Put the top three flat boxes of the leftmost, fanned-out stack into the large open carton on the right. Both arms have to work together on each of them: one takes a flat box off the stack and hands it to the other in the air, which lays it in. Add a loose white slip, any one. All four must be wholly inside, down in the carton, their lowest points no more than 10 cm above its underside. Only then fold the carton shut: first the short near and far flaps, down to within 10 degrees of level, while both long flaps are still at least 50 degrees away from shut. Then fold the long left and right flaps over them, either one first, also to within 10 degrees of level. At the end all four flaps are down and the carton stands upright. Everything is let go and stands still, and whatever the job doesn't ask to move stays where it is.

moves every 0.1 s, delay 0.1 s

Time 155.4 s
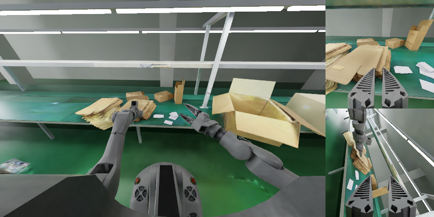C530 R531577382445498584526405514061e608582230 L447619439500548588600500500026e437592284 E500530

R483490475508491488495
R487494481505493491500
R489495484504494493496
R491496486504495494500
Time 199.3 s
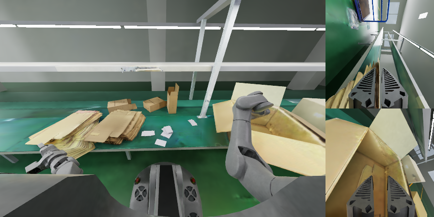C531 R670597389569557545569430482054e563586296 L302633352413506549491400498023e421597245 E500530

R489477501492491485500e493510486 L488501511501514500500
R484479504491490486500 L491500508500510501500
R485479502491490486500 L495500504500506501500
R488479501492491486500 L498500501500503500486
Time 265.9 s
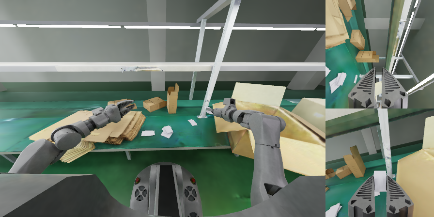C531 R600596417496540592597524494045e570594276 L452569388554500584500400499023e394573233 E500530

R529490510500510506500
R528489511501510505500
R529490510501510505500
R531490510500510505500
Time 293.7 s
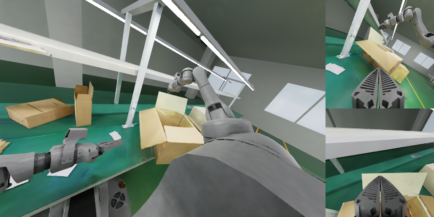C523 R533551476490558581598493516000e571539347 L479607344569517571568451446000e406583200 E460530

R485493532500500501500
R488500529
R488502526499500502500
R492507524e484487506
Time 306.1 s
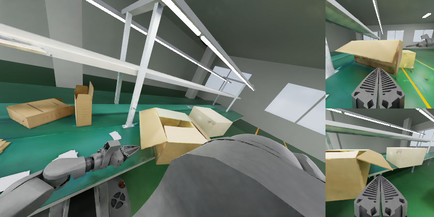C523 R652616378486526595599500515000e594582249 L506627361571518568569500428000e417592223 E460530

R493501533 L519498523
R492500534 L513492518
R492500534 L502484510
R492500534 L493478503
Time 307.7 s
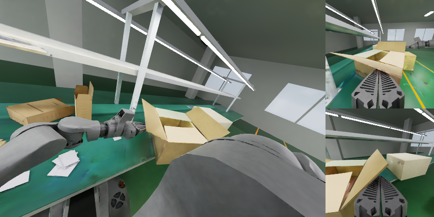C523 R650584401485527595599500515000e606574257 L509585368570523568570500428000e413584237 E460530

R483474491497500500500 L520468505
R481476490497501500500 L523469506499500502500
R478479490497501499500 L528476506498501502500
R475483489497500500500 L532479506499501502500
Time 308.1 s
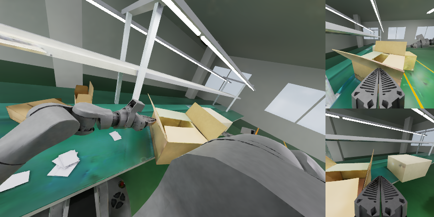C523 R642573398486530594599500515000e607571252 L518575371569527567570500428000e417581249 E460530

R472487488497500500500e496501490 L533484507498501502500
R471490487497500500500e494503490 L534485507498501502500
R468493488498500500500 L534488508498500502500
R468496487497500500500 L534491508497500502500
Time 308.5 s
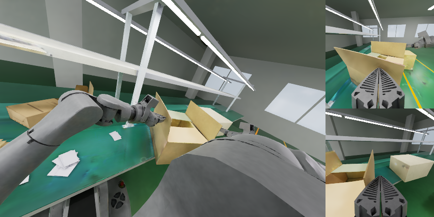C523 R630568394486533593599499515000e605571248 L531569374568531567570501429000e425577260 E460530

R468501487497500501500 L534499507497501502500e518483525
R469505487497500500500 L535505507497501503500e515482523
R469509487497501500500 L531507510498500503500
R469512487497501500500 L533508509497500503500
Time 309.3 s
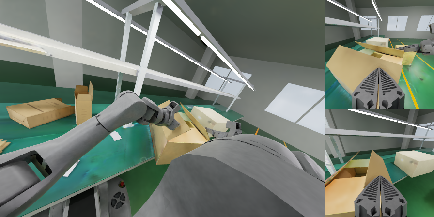C523 R605577386486540590599500516000e595577240 L557578380565543563569500428000e442565276 E460530

R484523493 L515522506497500503500
R486522494 L513520504498500502500
R490519496499501500500 L508518504e501491505
R494516497e487505494 L506516502e497492504
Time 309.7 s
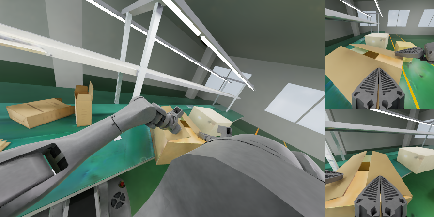C523 R598586384486542590599501515000e588580236 L563587381564547560569499427000e445561278 E460530

R496515498 L500515505
R495515498 L502516503
R497511498 L502512502
R499507498 L501508501
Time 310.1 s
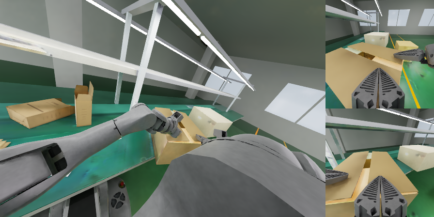C523 R597592384486542590599500515000e584581234 L564593382564547561569500428000e444560279 E460530

R500504498 L500504501e498495502
R500502498 L500503500e497495502
R501497497 L497498500
R501493496 L497493499
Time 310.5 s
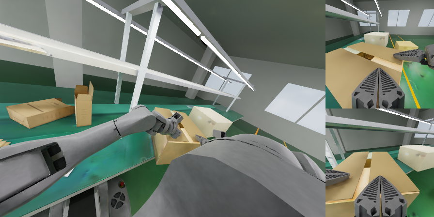C523 R597592384486542590599500515000e584581233 L564593382564547561569500428000e444559279 E460530

R501483493 L496482497
R501475491 L496472495
R500475488499500499514 L494470492500500501514e491486505
R500477485499499499508 L492472489500500501508e487486505
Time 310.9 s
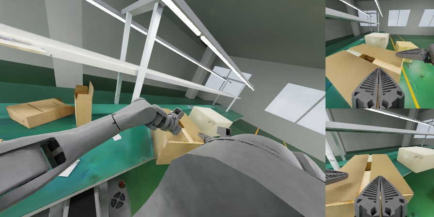C523 R597582381487541590599500515002e587579233 L562584380564548561569499428002e442557280 E460530

R502480480499500500514 L485474489501500501515
R502484476498500500509 L483477486501500500510
R503487472498500500521 L482481482500500500521
R503488470498500500517 L481484479500500500517e477494497
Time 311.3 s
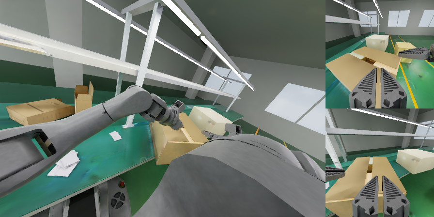C523 R598573373486541590599500515024e588575229 L555574375563547562570500428023e436555280 E460530

R504489471499500500521 L482485480500501501522e475489498
R504489473499500500515 L478482488501499501515
R503492481499500500512 L485488490501500501512
R501495487499500500506e494502498 L493495490500501501507e484488500
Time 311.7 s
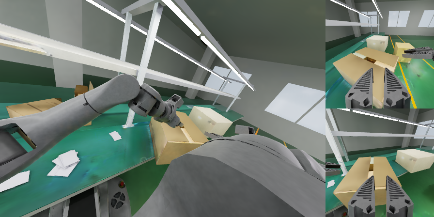C523 R600568363486542590599500515046e585571223 L549568368563547561570500428045e429553279 E460530

R499497493e496506503 L496498495e487487501
R498502498 L495496503
R500502499
R500502499
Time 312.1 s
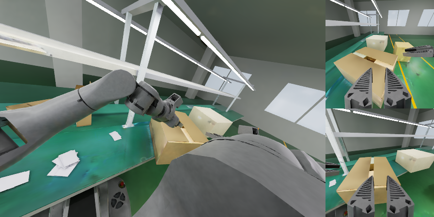C523 R600567361486542590599500515048e585571222 L548568367563548561569500428048e427551279 E460530

R500502499
R500502499
hold
hold
hold
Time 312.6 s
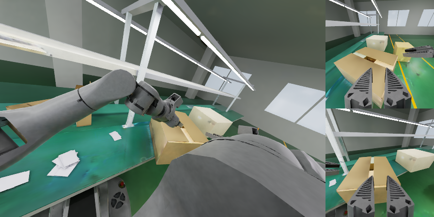C523 R600567361486542589599501515048e585571223 L548567367563548561569500428048e427551279 E460530

hold
hold
hold
hold
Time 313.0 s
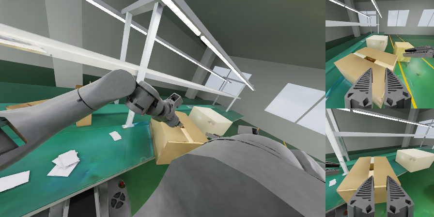C523 R600568361486543589599501515048e585571223 L548567367563548561569500428048e427551279 E460530

hold
hold
hold
hold
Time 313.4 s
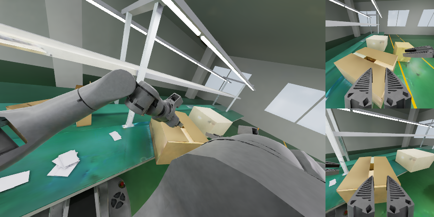C523 R600568361486543589599500515048e585571223 L548567367563548561569500428048e427551279 E460530

hold
hold
hold
hold
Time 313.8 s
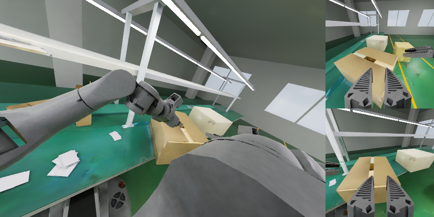C523 R600568361486543589599500515048e585571223 L548567367563548561569500428048e427551279 E460530

done
